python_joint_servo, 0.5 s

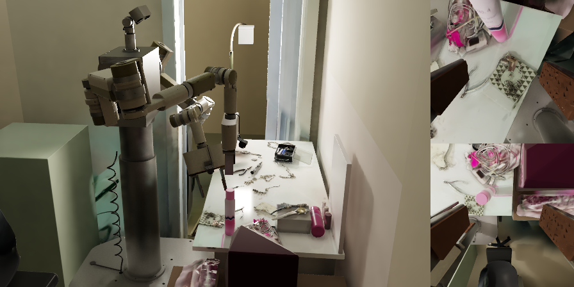R joints 11 35 -113 -81 -95 -121, 423 -359 293, 1 0 -100, 0 -100 0, 83. L joints 32 110 -79 -38 76 -29, 353 -221 129, 31 -36 -88, -91 -38 -16, 83. Camera 523 -1775 890, -10 93 -34, 99 11 0
right.servo_j([0.185, 0.615, -1.970, -1.418, -1.662, -2.117])
right.gripper.move(0.083)
left.servo_j([0.552, 1.929, -1.370, -0.659, 1.332, -0.513])
left.gripper.move(0.083)

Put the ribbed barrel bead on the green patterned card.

finish()
